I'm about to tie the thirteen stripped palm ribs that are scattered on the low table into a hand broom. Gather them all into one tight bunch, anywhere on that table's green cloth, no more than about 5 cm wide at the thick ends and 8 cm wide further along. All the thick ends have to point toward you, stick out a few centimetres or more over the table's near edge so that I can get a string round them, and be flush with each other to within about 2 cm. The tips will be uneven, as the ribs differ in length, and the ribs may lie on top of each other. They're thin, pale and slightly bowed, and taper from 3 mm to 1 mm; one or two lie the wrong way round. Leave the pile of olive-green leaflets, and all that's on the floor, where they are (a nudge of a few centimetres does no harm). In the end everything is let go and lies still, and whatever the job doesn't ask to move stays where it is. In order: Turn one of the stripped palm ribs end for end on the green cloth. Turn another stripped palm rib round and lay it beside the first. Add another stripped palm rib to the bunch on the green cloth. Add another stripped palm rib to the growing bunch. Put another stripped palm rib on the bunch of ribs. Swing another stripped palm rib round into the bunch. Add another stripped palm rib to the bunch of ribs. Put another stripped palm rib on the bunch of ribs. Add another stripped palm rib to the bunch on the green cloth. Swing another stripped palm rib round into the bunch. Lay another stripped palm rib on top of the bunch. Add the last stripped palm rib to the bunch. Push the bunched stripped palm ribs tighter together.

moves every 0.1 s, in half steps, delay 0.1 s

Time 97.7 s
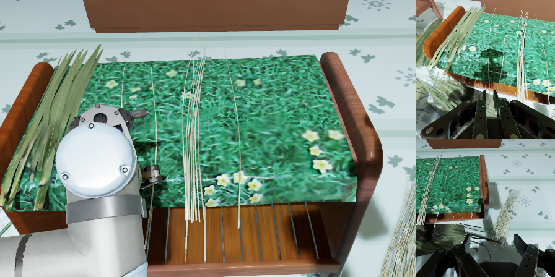C544 R581607344502588547600501495088 L455637361485582555597500526018

L498498500
hold
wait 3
L499512512
L495542542
L487584581
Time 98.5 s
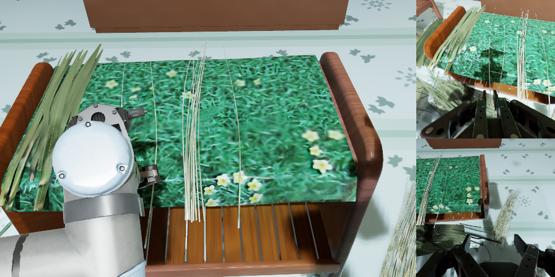C544 R581607344502588547600501495088 L455637361485582555597500526018

L481632609
L478664620
L479674612
L484650585
L490608555
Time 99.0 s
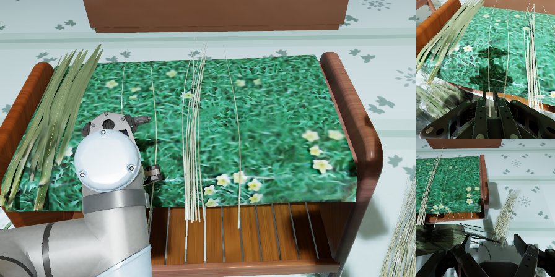C544 R580607344502588547600501495088 L452657378485582555597500526018

L494568528
L497538512
L498520504
L498510502
L500506500
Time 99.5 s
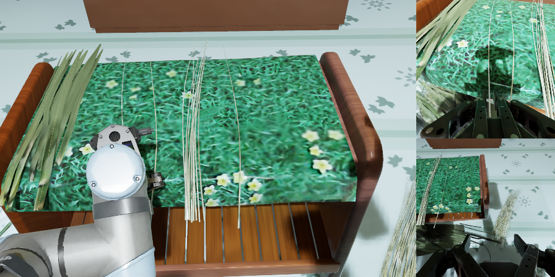C544 R581607344502588547600501495088 L451665382485582555597500526018

hold
hold
hold
hold
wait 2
L500498500500500500482
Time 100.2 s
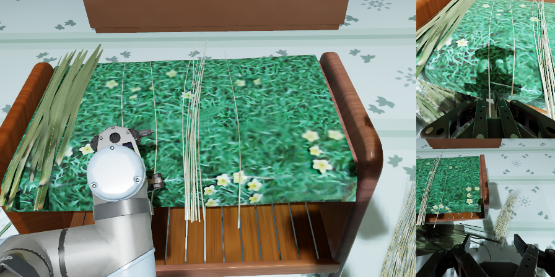C544 R581607344502588547600501495088 L451665381485582555597500526018

L500498500500500500482
L500488500500500500482
L500478500
L531456510502500500495
L564436522
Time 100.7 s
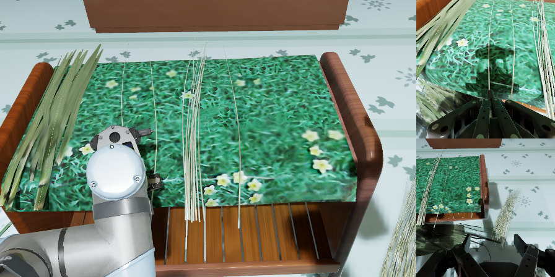C544 R581607344502588547600501495088 L452664381485582555597500526002

L592422532
L613414537
L592432530
L566454522
L539474513
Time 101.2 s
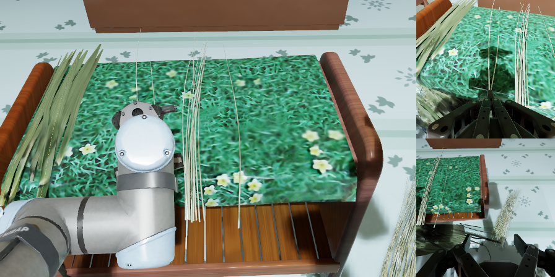C544 R581607344502588547600501495088 L465653386485582556597500526002

L518486507
L508494503
L504498504
hold
hold
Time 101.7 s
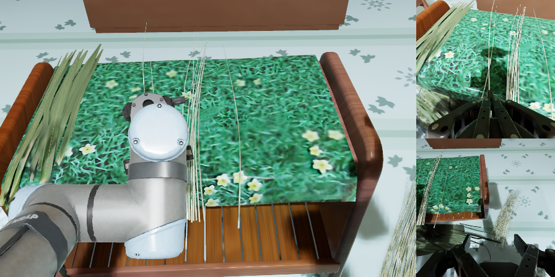C544 R581607344502588547600501495088 L467651386485582556597500526002

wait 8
L531516510498514500498
L592546528498538500498
L623562536498552500498
L610554531500546500498
L582538523500532500498
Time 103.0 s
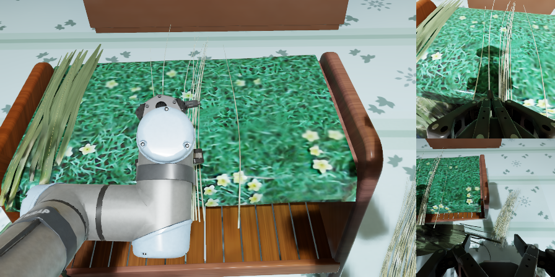C544 R581607344502588547600501495088 L477657390493582557599500512002

L549520513502518500498
L526510506500510500498
L512502505
L506500504
L504498502
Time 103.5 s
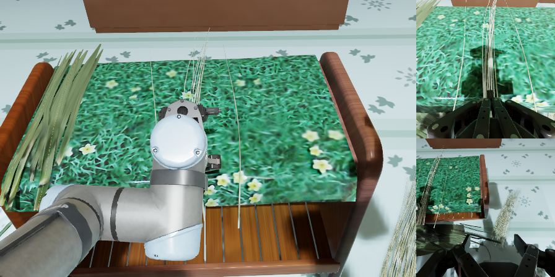C544 R581607344502588547600501495088 L483660391498582557600500504002

hold
hold
hold
hold
hold
L498500500500498500516
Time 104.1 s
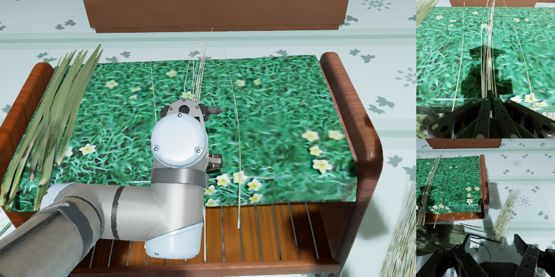C544 R581607344502588547600501495088 L483659391498582557600500503002

L498498500500498500516
L518478473502502500516
L540456445502506500516
L561438418502510500505
L575428399500512500500
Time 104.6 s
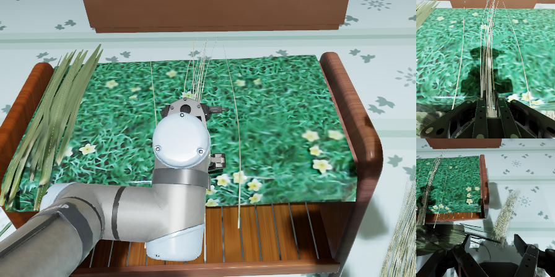C544 R581607344502588547600501495088 L487655386499582558600500502018

L583422390500512500500
L585418386498512500500
L587418384500512500500
L587414384500512500500
L566434411500510500500
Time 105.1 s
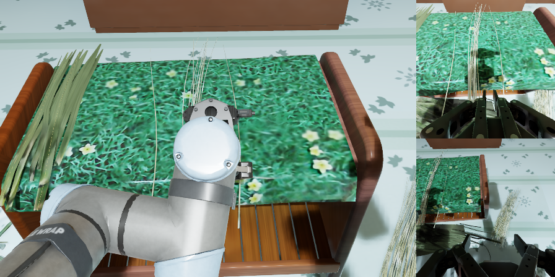C544 R581607344502588547600501495088 L499643370502582557600500496018

L544454439500508500500
L526474464
L513488483
L507494491
L504498496
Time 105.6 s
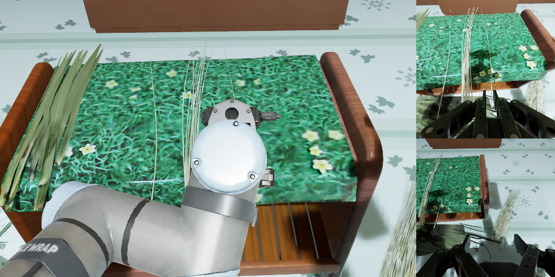C544 R581607344502588547600501495088 L504638364504582557600500493018

hold
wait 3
L503516516
L511552545
L520604583
L525650609
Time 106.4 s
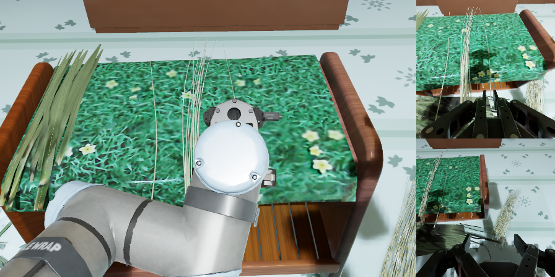C544 R581607344502588547600501495088 L505641366504582557600500493018

L525676613500502500500
L520660595
L512618563
L504576538
L501542518
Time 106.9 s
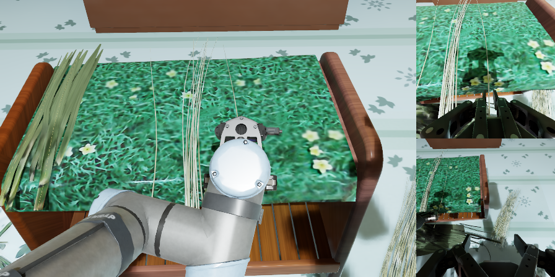C544 R581607344502588547600501495088 L508662380505582558600500492018

L499524508
L498512504
L498508502
L498506500
hold
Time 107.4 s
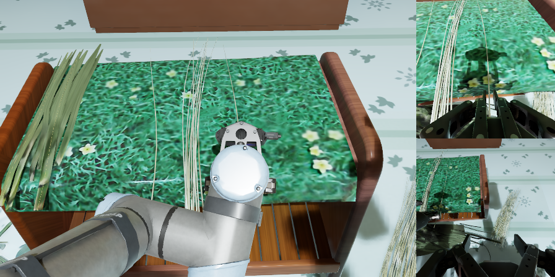C544 R581607344502588547600501495088 L508665382505582558600500492018

hold
hold
hold
hold
L502498500500500500482
L502496500500500500482
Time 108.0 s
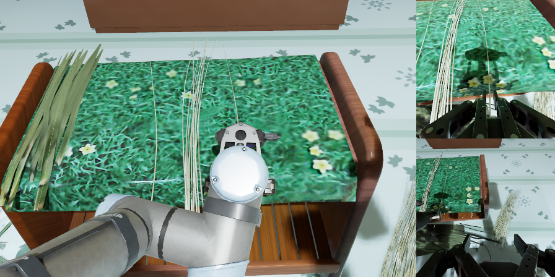C544 R581607344502588547600501495088 L508666381505582557600500492018

L502486500500500500482
L502476500
L476458508500500500495
L449446513
L425436521
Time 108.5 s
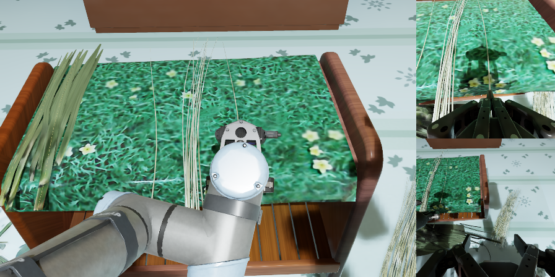C544 R581607344502588547600501495088 L507663382504582557600500492002

L407430524
L425444519
L447460514
L470476508
L484488505
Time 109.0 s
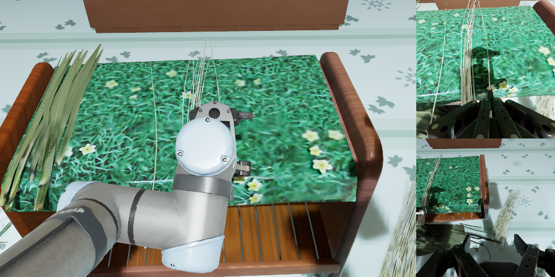C544 R581607344502588547600501495088 L496655384504582557600500492002

L494494502
hold
L504502500
L506504500
L506504500
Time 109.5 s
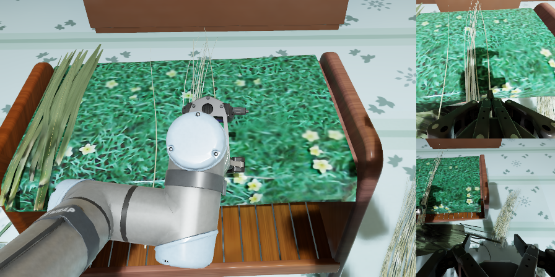C544 R581607344502588547600501495088 L495653385505582557600500492002

L506504500
L504504500
hold
hold
hold
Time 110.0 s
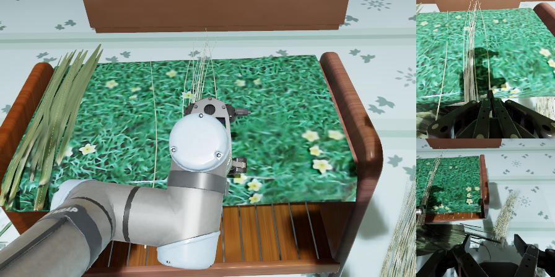C544 R581607344502588547600501495088 L495654385505582557600500491002

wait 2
L478512505500504500498
L441532516500510500498
L421542519500512500498
L431536517500510500498
L451526511500508500498
L470516506
L486508501
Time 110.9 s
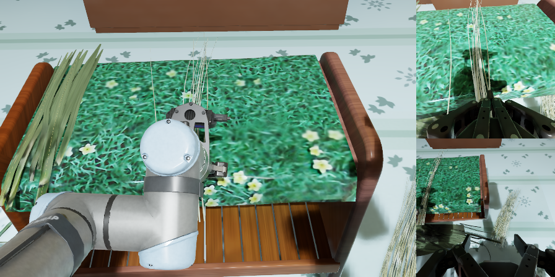C544 R581607344502588547600501495088 L486659387507582557599500487002

L492504501
L496502500
hold
hold
hold
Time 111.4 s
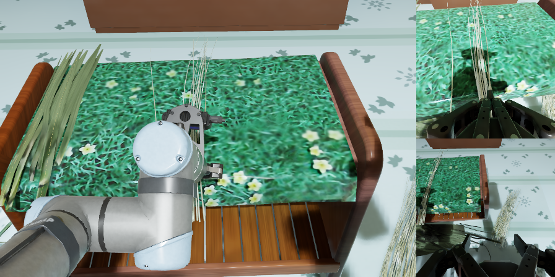C544 R581607344502588547600501495088 L485659387508582557599500486002

hold
L502498500500498500516
L502498500500498500516
L476474468500496500516
L450450437500492500516
